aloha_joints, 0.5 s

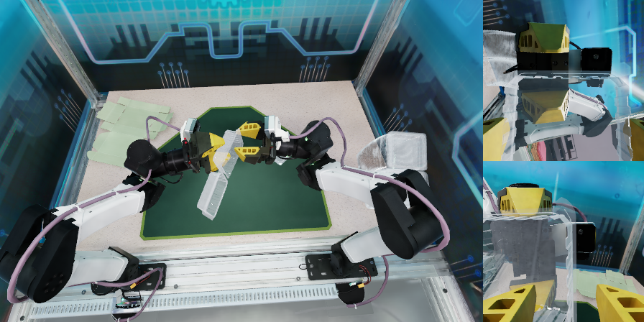R joints 25 83 38 60 -59 1, 263 -23 287, 9 99 13, 97 -11 20, 42. L joints -30 76 33 58 52 -91, 235 18 291, 13 -98 14, -19 12 97, 82. Camera -136 -6 824, 53 -3 -85, -6 -100 0
[-0.515, 1.329, 0.570, 1.012, 0.910, -1.595, 0.88, 0.435, 1.445, 0.655, 1.045, -1.024, 0.017, 0.46]

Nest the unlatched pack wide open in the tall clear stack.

[-0.515, 1.329, 0.570, 1.012, 0.910, -1.595, 0.73, 0.435, 1.446, 0.660, 1.045, -1.024, 0.006, 0.40]
